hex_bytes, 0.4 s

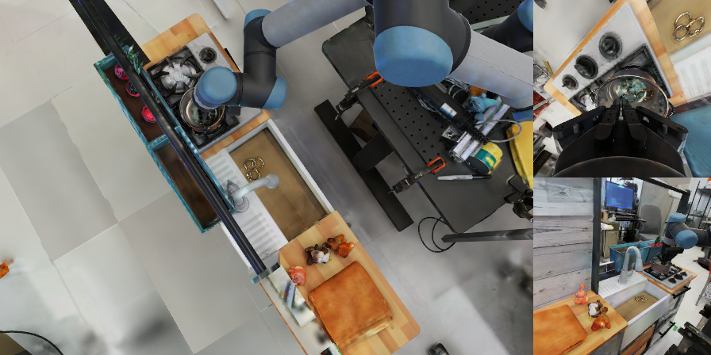R -173 1216 389, -26 95 16, -3 16 -99, 3. Camera 1411, 0 99 15, 100 0 0

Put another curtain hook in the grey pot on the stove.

8007FC7F4800800800D6F
